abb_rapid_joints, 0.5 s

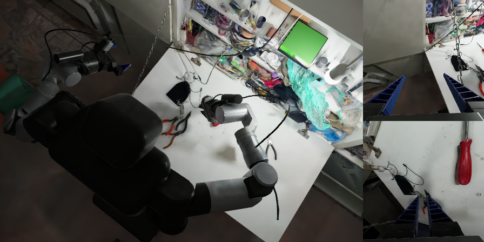R joints -61 -57 67 -96 -90 51 -18, 374 -86 74, 9 45 -89, -44 -78 -44, 21. L joints 25 36 27 -142 56 59 97, 340 319 197, 78 -22 -59, -27 -96 -1, 103. Camera 60 -203 1276, 17 13 -98, 58 -81 0
T_ROB_R: MoveAbsJ [-61.4,-57.3,66.9,-96.2,-90.1,51.3,-18.2], vmax, fine, tool0;
T_ROB_R: g_MoveTo 20.9;
T_ROB_L: MoveAbsJ [25.0,36.3,26.6,-142.3,55.9,59.1,96.8], vmax, fine, tool0;
T_ROB_L: g_MoveTo 103.4;

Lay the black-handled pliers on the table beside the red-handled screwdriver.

T_ROB_R: MoveAbsJ [-67.3,-55.4,73.0,-105.4,-78.9,58.2,-19.0], vmax, fine, tool0;
T_ROB_R: g_MoveTo 22.0;
